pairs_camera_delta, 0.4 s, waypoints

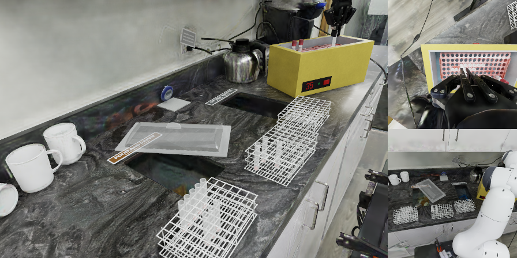R 538 -365 1007, 6 87 49, -93 23 -28, 12. Camera 414, -7 -87 -49

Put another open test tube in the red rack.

position x=+1 y=+11 z=+7 rotation rx=+0.1 ry=+0.1 rz=-0.1 grip=-11
